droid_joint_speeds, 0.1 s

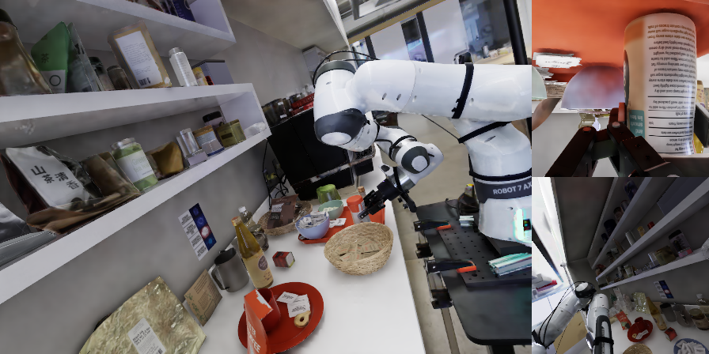R joints 20 63 -59 -156 142 71 -149, 379 -236 86, 90 15 -41, -16 99 1, 60. Camera 236 756 552, 40 -89 -20, -88 -31 -37

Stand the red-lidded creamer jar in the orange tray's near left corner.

[0.03, 0.03, -0.01, -0.01, 0.02, -0.02, 0.02, 0.78]
